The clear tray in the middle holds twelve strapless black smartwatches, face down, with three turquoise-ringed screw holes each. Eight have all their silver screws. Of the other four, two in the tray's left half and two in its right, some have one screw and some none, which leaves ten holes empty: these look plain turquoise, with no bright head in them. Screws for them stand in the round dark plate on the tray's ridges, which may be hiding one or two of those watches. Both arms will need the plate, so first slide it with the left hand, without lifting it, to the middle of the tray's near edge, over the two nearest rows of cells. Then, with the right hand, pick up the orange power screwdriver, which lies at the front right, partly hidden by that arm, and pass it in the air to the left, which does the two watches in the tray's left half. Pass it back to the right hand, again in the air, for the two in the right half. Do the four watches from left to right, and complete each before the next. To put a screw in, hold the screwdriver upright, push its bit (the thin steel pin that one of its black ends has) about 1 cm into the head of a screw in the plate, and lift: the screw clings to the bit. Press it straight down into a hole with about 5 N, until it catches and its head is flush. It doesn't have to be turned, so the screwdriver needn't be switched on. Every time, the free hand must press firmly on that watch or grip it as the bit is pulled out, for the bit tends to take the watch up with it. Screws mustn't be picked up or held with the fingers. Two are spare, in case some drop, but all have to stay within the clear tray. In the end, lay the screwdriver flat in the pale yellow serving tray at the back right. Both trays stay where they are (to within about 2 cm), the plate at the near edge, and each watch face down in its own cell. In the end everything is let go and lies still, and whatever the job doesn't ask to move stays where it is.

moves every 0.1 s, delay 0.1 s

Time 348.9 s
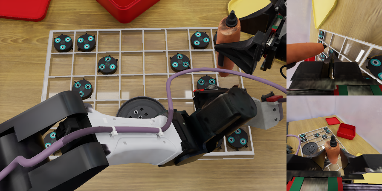C565 R533623341417515553551487585050 L537668333546549574527572436000

R526498509499487475490 L489453481496501499500
R524505505497486476490 L481449479495500496500
R516508497496487482490 L480459479495500496500
R516512497496489483490 L472473474491499496514
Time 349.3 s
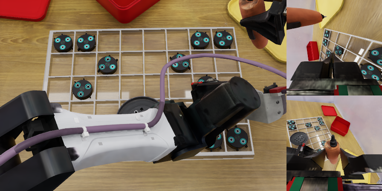C565 R543620350420535549541472587050 L534655332546549574528570435000

R518513498496490483490 L466487470487499496513
R516509501497491485490 L465497469485499497512
R520508507499491484490 L463492467484498493522
R521508507499492483490 L463487467482497489521
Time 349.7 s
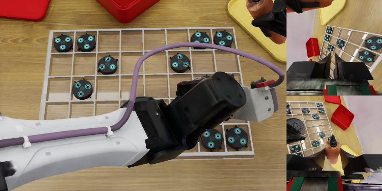C565 R549625353425550543530468590050 L527648326549552570532564430016

R517505504498492485490 L466492470483497490515
R519507506498492484490 L465492469482497490522
R521508506498492483490 L463493469481496489521
R518506505498493486490 L463500471482496492515
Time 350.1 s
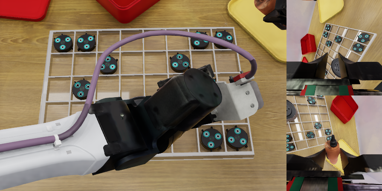C565 R555629358433563539519464591050 L520641318554555564540550423047

R521509508498493485490 L461494472483496491521
R522510509498493483490 L462490473484496489520
R519506508498494486490 L465495476485496492515
R522511510498494484490 L469496480488496493512
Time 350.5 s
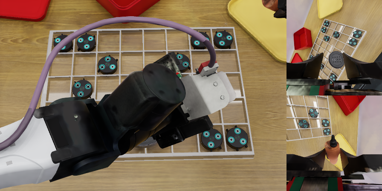C565 R562634364443574536507462592050 L510636312559556559547535419074

R525515510497494482490 L474498483490497494511
R521512507497494485490 L478506486491498498508
R523516509497494483490 L482510489493498500500
R525517509497494482490 L488511491494499501500
